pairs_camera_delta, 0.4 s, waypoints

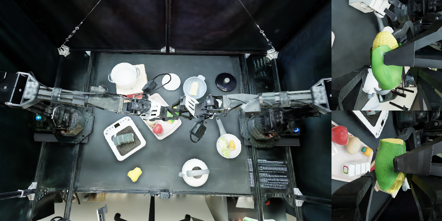R 28 1 776, -82 15 55, -56 -39 -73, 39. L 22 29 765, 83 19 53, 55 -5 -83, 61. Camera 972, 0 -29 -96

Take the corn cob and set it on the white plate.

R: position x=+1 y=+0 z=-1 rotation rx=-0.1 ry=+0.1 rz=+0.0 grip=-21 | L: position x=+0 y=+0 z=+2 rotation rx=+0.0 ry=-0.6 rz=+0.2 grip=-44
